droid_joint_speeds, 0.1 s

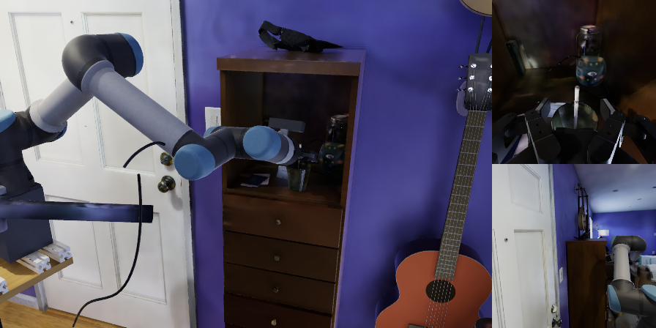R joints -263 -33 62 -123 -23 -85, 757 456 119, -8 92 -39, 100 9 0, 73. Camera 1214 -542 493, -51 79 -35, 84 54 0

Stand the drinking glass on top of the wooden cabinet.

[0.00, 0.00, 0.00, 0.00, 0.00, 0.00, 0.00]
